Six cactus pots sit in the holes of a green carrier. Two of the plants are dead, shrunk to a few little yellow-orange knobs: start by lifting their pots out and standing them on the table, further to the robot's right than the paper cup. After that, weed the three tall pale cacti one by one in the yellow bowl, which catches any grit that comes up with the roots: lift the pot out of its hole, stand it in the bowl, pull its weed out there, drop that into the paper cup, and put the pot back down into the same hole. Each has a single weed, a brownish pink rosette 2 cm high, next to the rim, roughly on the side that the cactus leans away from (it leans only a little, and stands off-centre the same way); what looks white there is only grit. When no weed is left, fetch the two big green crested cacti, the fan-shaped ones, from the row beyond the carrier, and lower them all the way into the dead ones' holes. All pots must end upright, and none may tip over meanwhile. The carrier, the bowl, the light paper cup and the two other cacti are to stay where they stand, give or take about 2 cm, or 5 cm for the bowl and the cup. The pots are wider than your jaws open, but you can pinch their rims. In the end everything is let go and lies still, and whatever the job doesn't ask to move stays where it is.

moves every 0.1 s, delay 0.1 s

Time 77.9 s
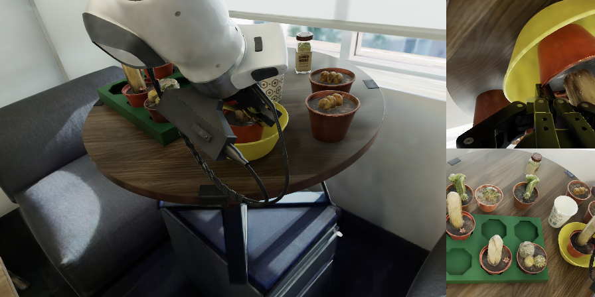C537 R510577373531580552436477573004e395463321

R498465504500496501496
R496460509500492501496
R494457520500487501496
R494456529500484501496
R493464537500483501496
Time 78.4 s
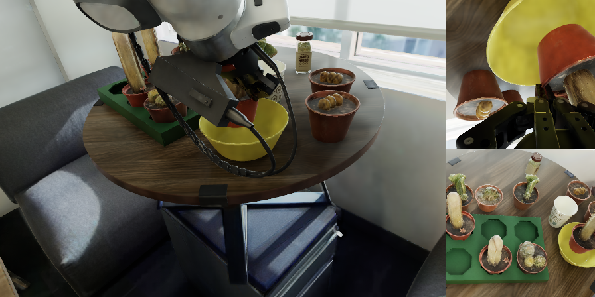C537 R507564376525580554428478566004e389460320

R493472542500483500496
R494481541500485501496
R493491542500489501496
R493499544500493501496
R494504545500495501496
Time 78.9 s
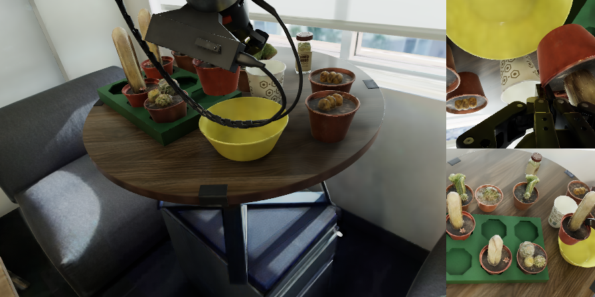C537 R501554391514580558416478550004e387459322

R493511546
R495516546
R497519544
R498522541
R499522536500503499496
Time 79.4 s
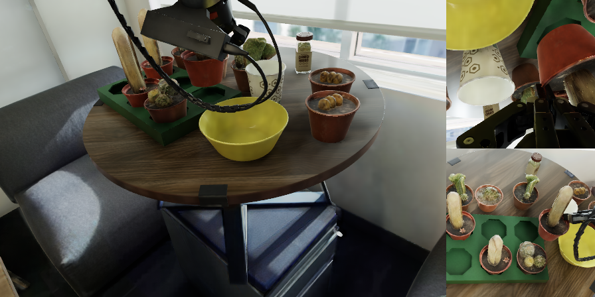C537 R493557407509580559414477545004e387460325

R501521530501503499496
R502519524501504500496
R504516520501504500496
R505514516501504500496
R506512514502504500496
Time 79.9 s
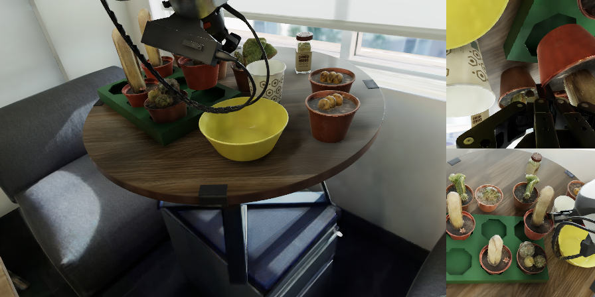C537 R490563416509581558414478545004e390462328

R506512513502504500496
R506512512502504500496
R506512512502503500496
R506512512502503500496
R507510510501503499496
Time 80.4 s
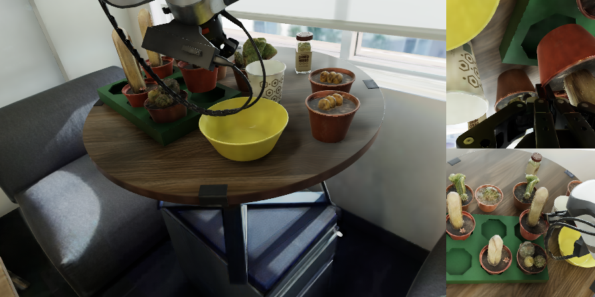C537 R489566418509581558414477545004e391462329

R508508508501503499496
R508506507502503499496
R508505506502503500496
R508504505502503500496
R508504505501503499496
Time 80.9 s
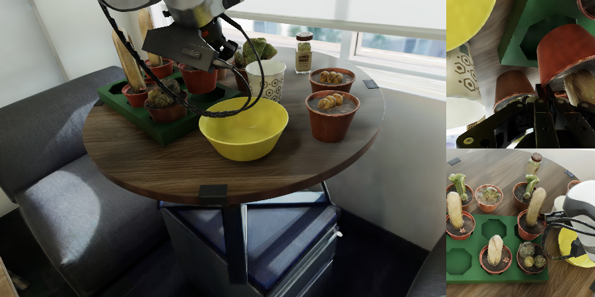C537 R489567419510581558414477546004e392463330

R508504505
R506503505
R504501504
R504499503
R503497502
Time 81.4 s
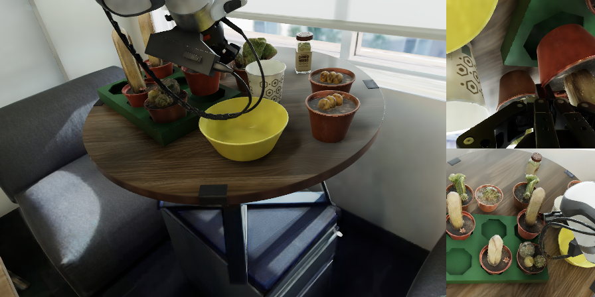C537 R490568420512580558415478548004e393464330

R501497501
hold
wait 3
R498508500
R498515501500499501496
R498521500
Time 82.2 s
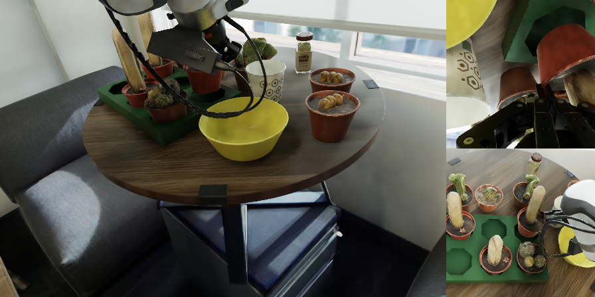C537 R491568421512580559415478548004e394464331

R499523500
R501521500
R501517500
R502514500
R502510500
